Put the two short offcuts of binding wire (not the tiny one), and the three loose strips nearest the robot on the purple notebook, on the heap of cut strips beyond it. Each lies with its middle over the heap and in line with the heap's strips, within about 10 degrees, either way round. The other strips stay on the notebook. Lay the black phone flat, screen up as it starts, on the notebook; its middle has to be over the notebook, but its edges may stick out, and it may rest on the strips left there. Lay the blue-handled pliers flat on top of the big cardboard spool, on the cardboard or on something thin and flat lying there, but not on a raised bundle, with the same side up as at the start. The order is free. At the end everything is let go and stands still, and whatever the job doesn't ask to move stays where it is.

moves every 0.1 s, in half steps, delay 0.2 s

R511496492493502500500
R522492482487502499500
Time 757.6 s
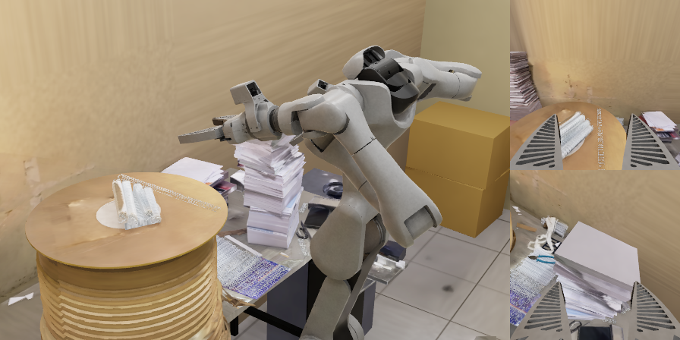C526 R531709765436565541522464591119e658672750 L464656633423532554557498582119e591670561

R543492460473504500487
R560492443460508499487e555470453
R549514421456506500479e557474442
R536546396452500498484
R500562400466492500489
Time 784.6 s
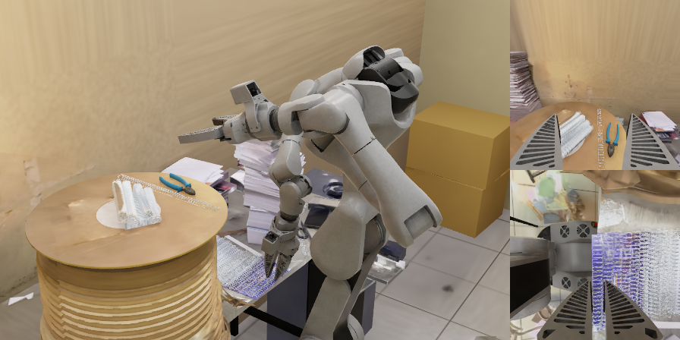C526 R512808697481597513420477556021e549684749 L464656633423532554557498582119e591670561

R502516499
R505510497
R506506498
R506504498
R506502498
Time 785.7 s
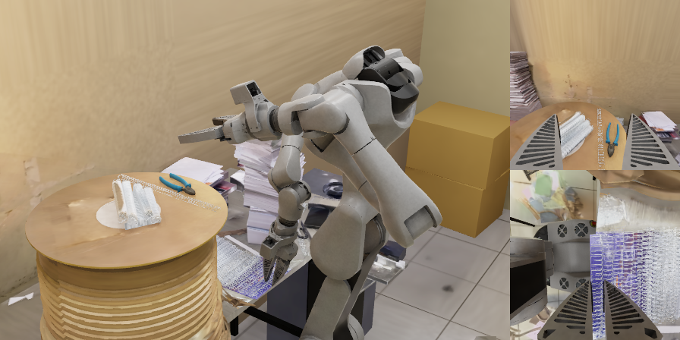C526 R512812697481597513420477556019e550685747 L464656633423532554557498582119e591670561

R506476498
R502468503500502500494
R495464503500502500495
R496478505500500500495
R495490503501500502507
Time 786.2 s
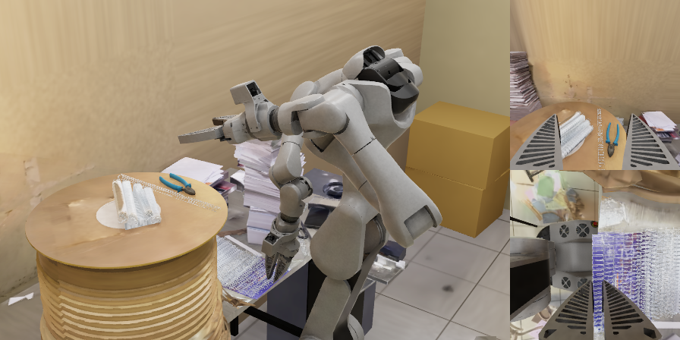C526 R513807696482598513420478556015e550684748 L464656633423532554557498582119e591670561

R498496504
hold
hold
hold
hold
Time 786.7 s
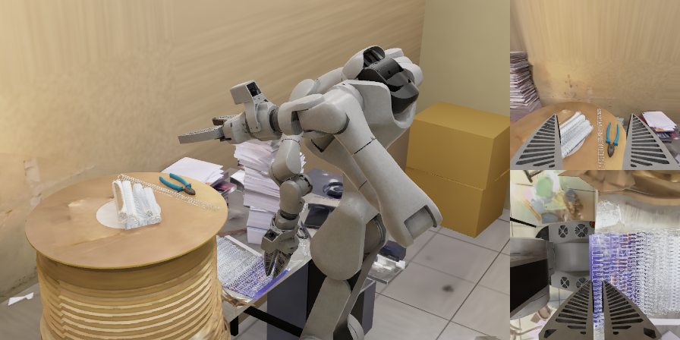C526 R513806697481597513420477556015e549683749 L464656633423532554557498582119e591670561

hold
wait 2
R487490506
R476482515
R452476532
R430472547502500503500
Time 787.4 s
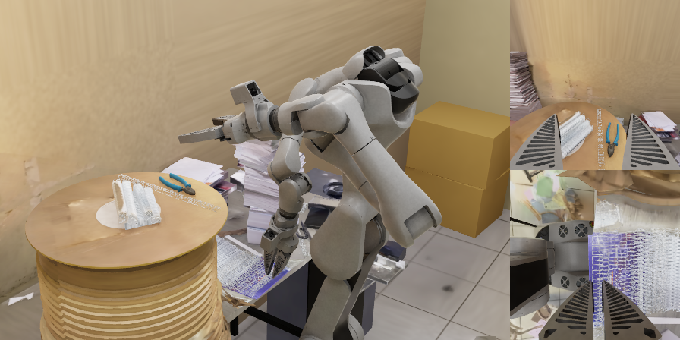C526 R511804698482597513420477556015e548681750 L464656633423532554557498582119e591670561

R401476565506500508500
R392482572506500508500
R386488574506500508500
R387492573506500508500
R405506563505500507500
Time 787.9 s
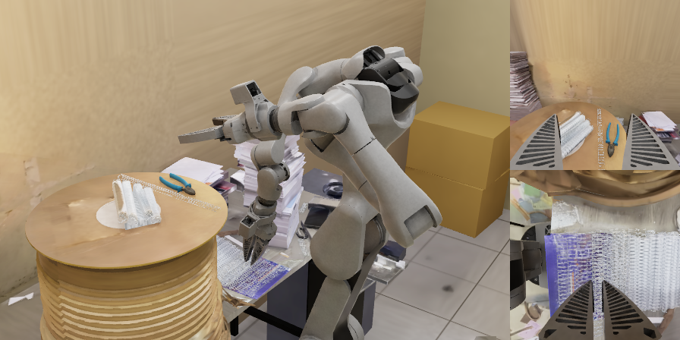C526 R489800712478596515421473556015e545674751 L464656633423532554557498582119e591670561

R421516554503500505500
R448528534e500522483
R467536519e504532482
R496538501
R499528496
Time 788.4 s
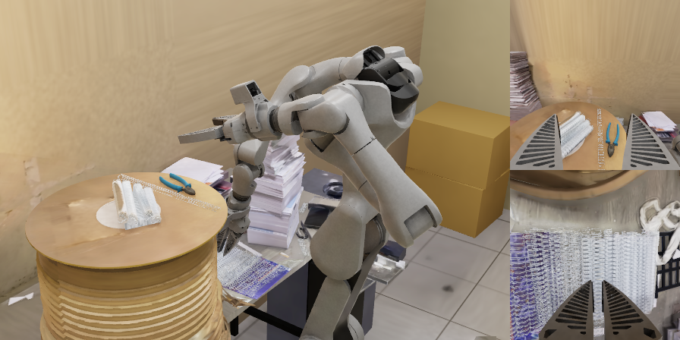C526 R471804725475595518423469555015e542673748 L464656633423532554557498582119e591670561

R503518498
R503510498
R502506499500498500514
R502506499500498500512
R502504499500498500506
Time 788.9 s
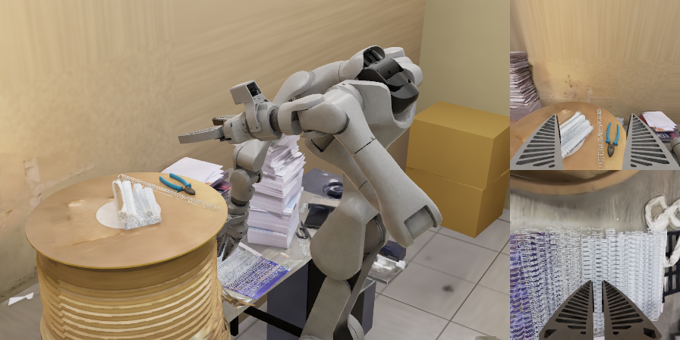C526 R471807724475595518423469556020e542676746 L464656633423532554557498582119e591670561

hold
hold
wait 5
R500482500
R500466500
R503452500
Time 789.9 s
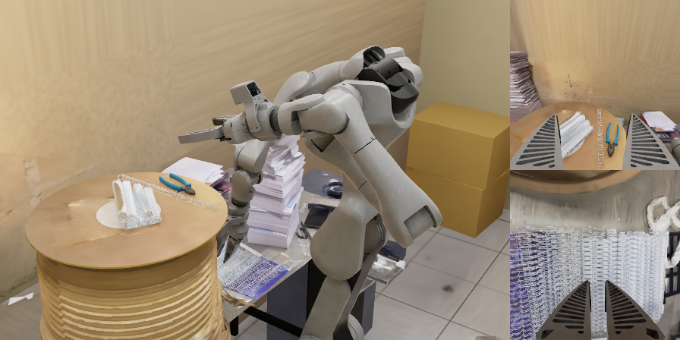C526 R472807724475595517422470554026e542675747 L464656633423532554557498582119e591670561

R511450495499502498500
R538470478495502493500
R556488465494502492500
R584504445492502489500
R602512433490502485500
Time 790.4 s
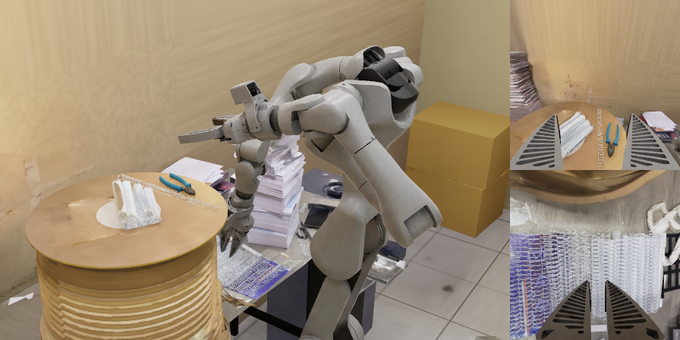C526 R480800719478596515421474555026e543672750 L464656633423532554557498582119e591670561

R607520429488500484500
R600522434490500485500
R581524445492502489500
R564526455493502490500
R542528470495502493500
